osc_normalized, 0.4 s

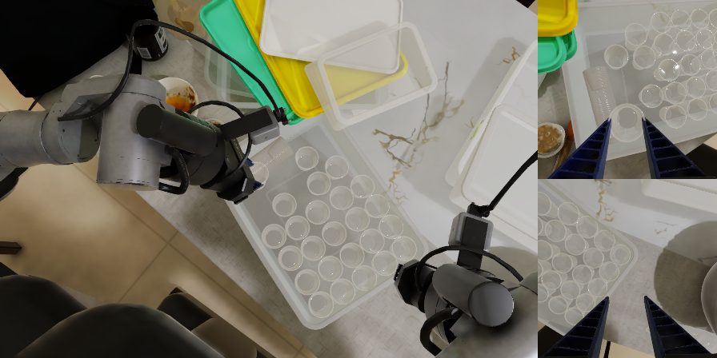R 317 -204 150, 25 7 -97, 26 -96 0, 46. L 316 103 107, 33 -37 -87, -53 -84 16, 40. Camera 186 -15 821, 19 13 -97, 57 -82 0

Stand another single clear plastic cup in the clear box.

[0.000, 0.000, 0.000, 0.000, 0.000, 0.000, 0.10, 0.180, -0.242, 0.023, 0.131, -0.114, 0.131, 0.27]
